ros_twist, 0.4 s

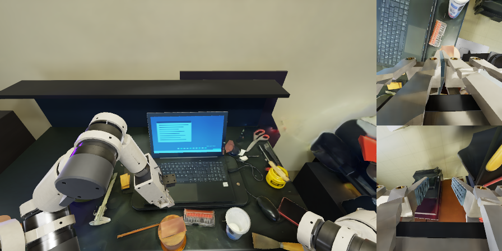R 213 -357 90, -20 -45 -87, 97 -24 -9, 44. L 409 49 202, 7 -26 -96, -96 -26 0, 0. Base. Camera 168 -1 676, 79 -2 -61, -2 -100 0

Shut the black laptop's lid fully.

right_twist: {linear: {x: 0.000, y: 0.000, z: 0.000}, angular: {x: 0.00, y: 0.00, z: 0.00}}
right_gripper: {position: 0.044}
left_twist: {linear: {x: 0.000, y: 0.000, z: 0.000}, angular: {x: 0.00, y: 0.00, z: 0.00}}
left_gripper: {position: 0.000}
cmd_vel: {linear: {x: 0.050, y: -0.001}, angular: {z: 0.000}}
